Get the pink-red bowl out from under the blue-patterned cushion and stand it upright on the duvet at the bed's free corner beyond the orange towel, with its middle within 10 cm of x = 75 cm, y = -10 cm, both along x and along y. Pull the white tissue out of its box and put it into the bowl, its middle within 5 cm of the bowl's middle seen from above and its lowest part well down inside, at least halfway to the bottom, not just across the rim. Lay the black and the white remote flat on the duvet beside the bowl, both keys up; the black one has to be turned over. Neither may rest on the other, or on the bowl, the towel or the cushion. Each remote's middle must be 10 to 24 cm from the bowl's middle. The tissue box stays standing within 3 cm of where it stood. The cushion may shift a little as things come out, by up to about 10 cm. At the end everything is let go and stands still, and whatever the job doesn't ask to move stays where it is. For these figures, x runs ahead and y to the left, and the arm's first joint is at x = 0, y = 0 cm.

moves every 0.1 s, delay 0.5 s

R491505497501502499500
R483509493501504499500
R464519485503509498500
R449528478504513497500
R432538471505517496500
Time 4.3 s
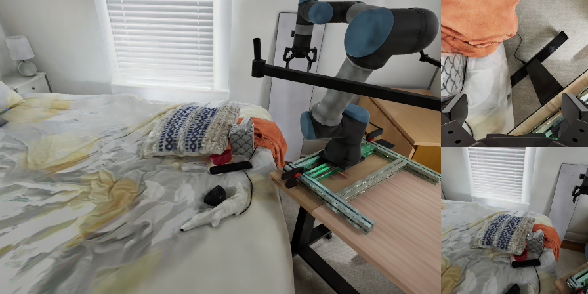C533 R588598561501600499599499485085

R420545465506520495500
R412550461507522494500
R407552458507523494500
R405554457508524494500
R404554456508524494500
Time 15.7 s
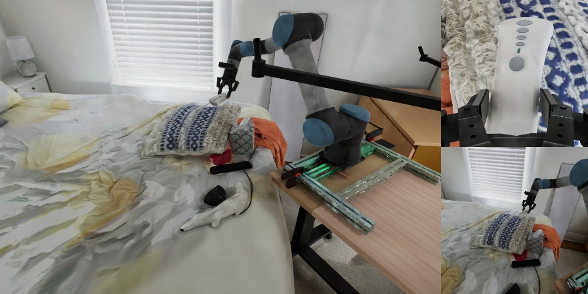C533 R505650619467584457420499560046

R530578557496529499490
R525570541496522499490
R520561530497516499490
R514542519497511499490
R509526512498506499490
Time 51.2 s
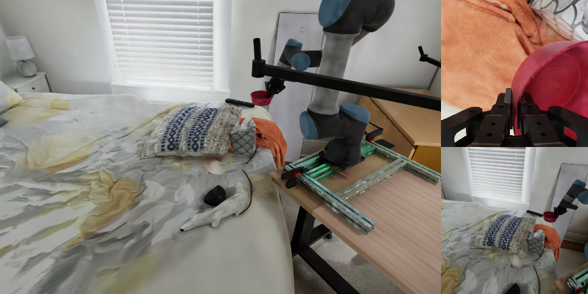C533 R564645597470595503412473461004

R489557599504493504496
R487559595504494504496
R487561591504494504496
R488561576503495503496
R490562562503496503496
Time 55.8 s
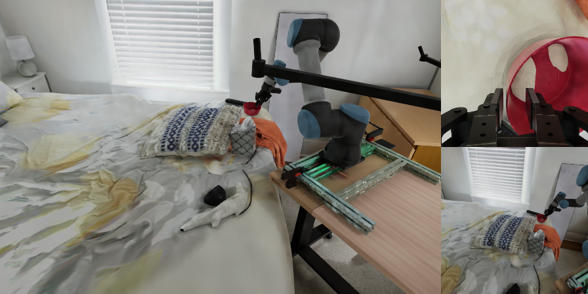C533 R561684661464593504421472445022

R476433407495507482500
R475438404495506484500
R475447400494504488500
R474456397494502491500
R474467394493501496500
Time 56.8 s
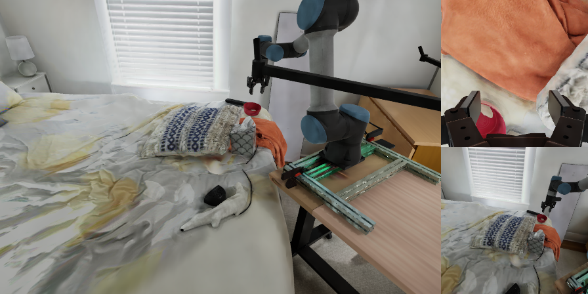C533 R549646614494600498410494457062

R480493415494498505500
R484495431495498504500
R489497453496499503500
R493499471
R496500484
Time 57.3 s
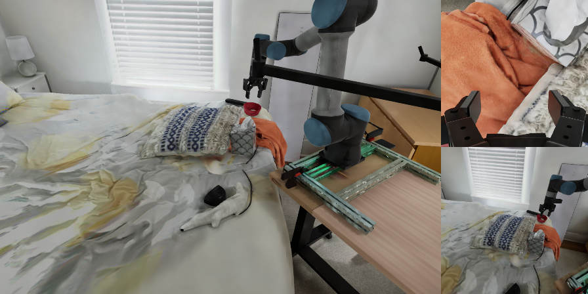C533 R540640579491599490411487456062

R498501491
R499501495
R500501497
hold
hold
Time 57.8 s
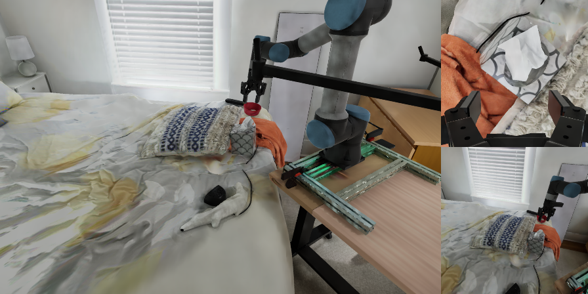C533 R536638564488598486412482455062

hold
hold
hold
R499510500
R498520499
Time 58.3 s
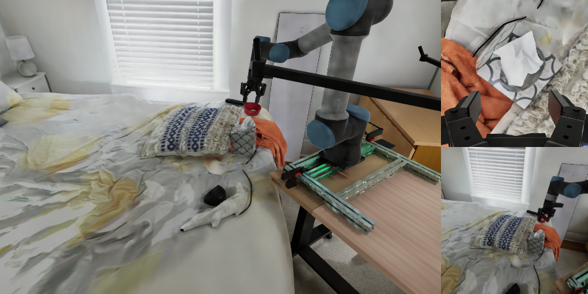C533 R536639562488598485412482455062

R496539496499501499500
R494555493
R493562491
R493565490
R494557490
R495549491
R496534494
R497522496
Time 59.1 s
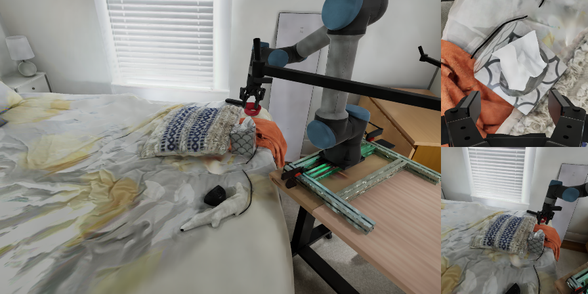C533 R535646561488598484412482456062

R498512498
R499506499
R499503499
R500502500
hold
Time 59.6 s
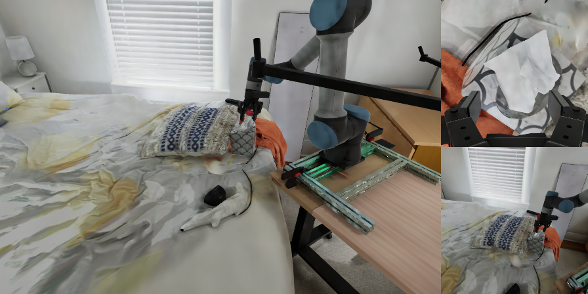C533 R534662558488598484412482456062

hold
hold
hold
hold
R500499500500500500460
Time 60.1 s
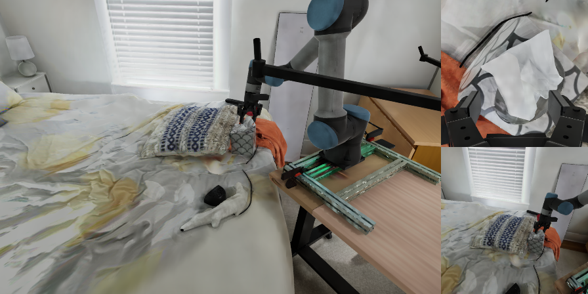C533 R533664558488598484412482456062

R500499500500500500460
R500499500500500500460
hold
R500499500500500500460
R500499500500500500464
R500499501500500500471
R500499501500500500471
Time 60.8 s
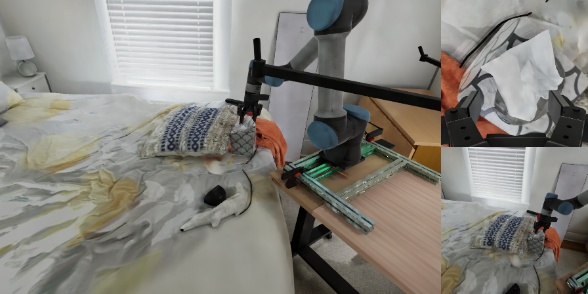C533 R533665558488598484412482456056

R499500501500500500471
hold
hold
hold
hold
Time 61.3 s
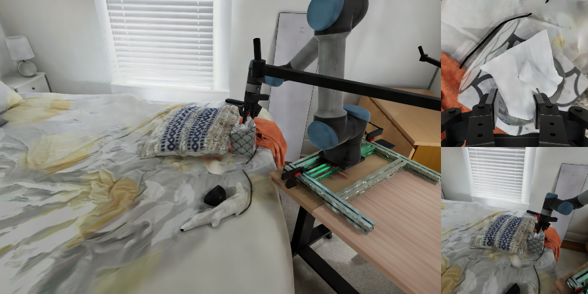C533 R533664558488598483412482456029

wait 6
R500489500
R500479500
R500463500
R500451500
R500438500
R501428500
R503430507502501500490
R505435514503502500490
R510452534506505500490
R514468552509507501490
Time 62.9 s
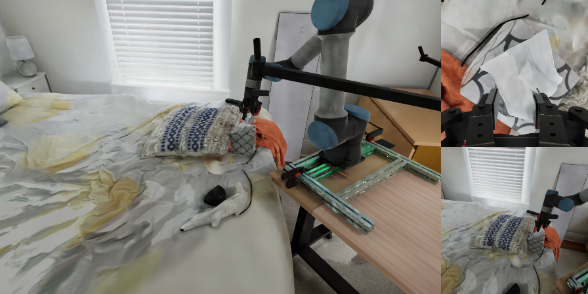C533 R533657558489598483412482456029

R519484574513510501490
R524494590516512501490
R527501602517513501490
R529504609518514501490
R530509612518516502490
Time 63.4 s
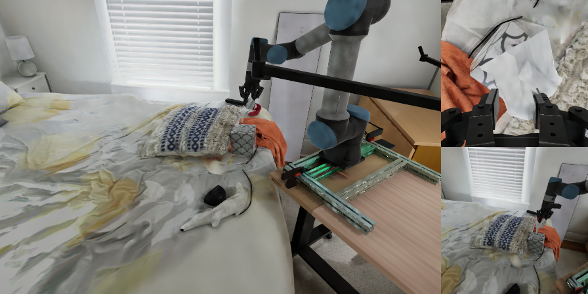C533 R534639562488598486411483457029

R530512614518517503490
R528519612517519506490
R527525610516521508490
R525534606515523511490
R523541602513525513490
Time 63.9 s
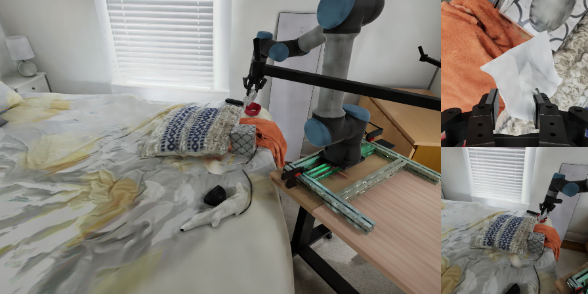C533 R540637588486599503407488466029

R521544595511525514490
R519546588510524515490
R516540572508520513490
R513533558506517511490
R509523539504511508490
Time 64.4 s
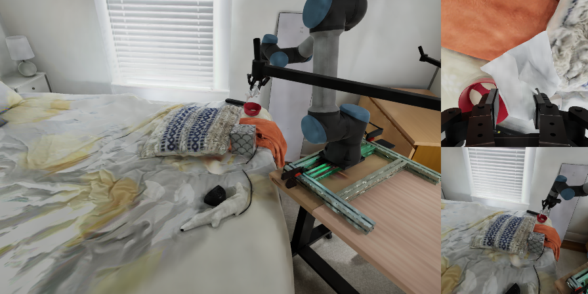C533 R548643621482596523402486483029

R506514524503507505490
R504508513502504503490
R503504507
R502501503
R502500502
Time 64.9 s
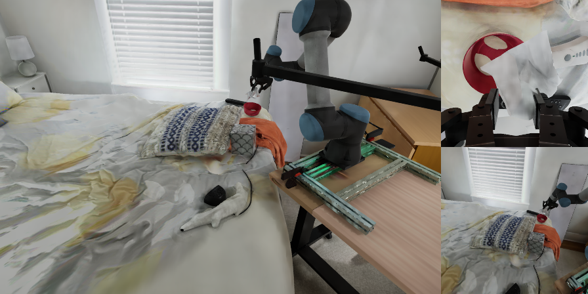C533 R552656646476590537404473504029

hold
hold
hold
hold
hold
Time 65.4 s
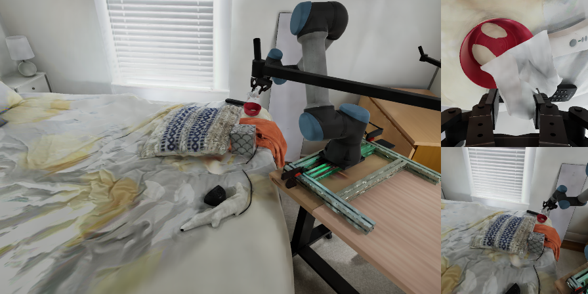C533 R553658650475588540405469508029

hold
R500509499
R500517499
R500533498
R501546498
R501549497
R501549497
R501543497
R501538498
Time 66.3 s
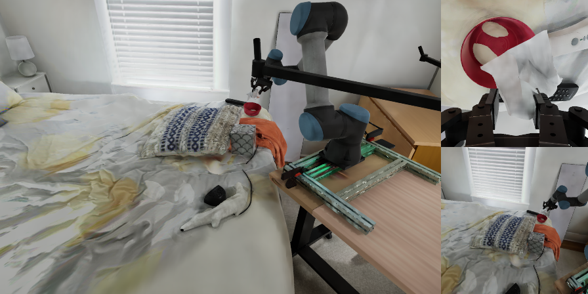C533 R554660651475588540405469508029

R501527498
R501518498
R500511498
R500506498
R500504498499500499531
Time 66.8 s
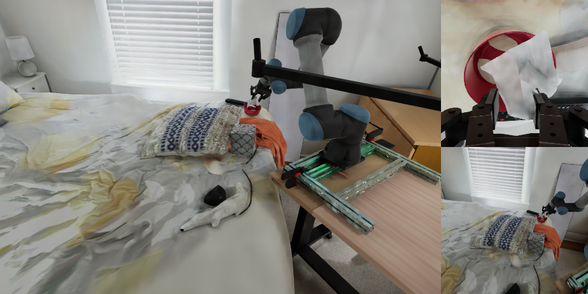C533 R554673650475588540405469508029

R500502498499500499531
R500501498499500500531
R500500499500500500531
R499500499500500500526
R499499500500500500512
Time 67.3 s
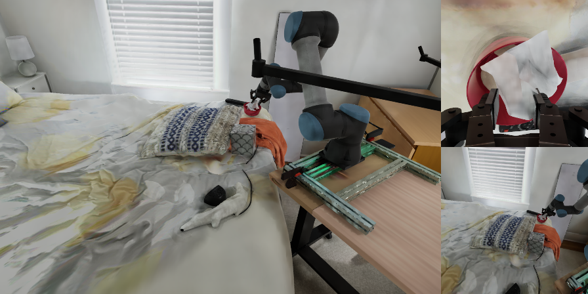C533 R554678650475588540405469508029

hold
hold
hold
hold
hold
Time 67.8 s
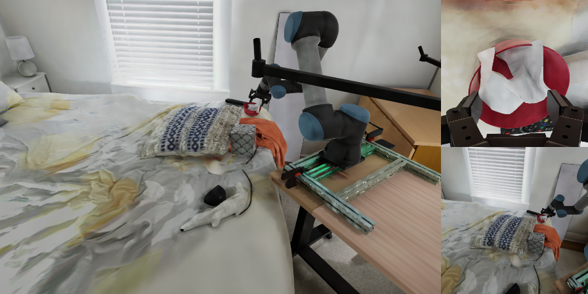C533 R554678650475588540405470508060

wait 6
R503490496
R506481491
R510463484
R514449477
R511431479497505502525
R506418483495510503525
R500411490492515505525
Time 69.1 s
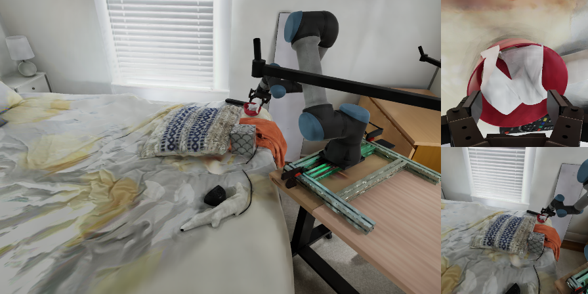C533 R554677650475588540405470508060

R495408495491519506525
R493420499492518505514
R493433500493516504500
R495454500495511503500
R496472500497506502500
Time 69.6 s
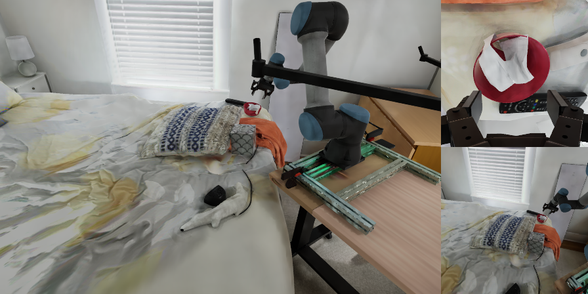C533 R556661645475589539406469512065

R498485500498503501500
R499493500
R499497500
hold
hold
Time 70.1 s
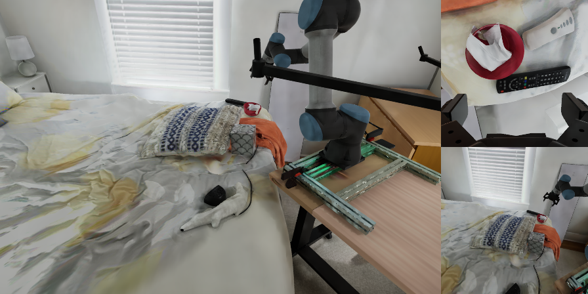C533 R555638645477590536411466530085

hold
hold
hold
hold
hold
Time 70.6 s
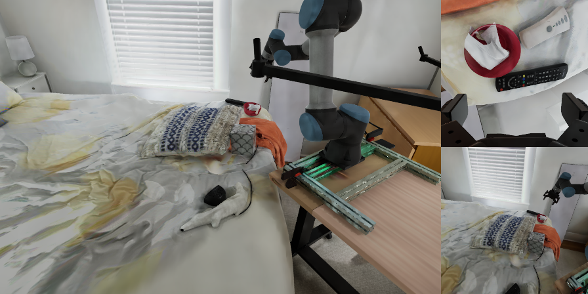C533 R555635645478591535412466532085

hold
hold
hold
hold
hold
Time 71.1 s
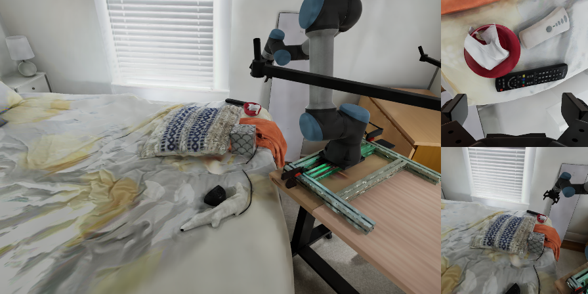C533 R554635645478591535412466532085

hold
hold
hold
hold
hold
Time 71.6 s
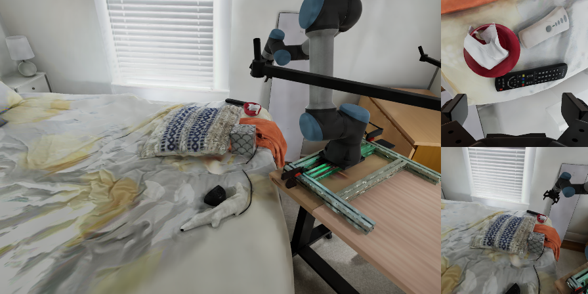C533 R554635645478591536412466532085

done
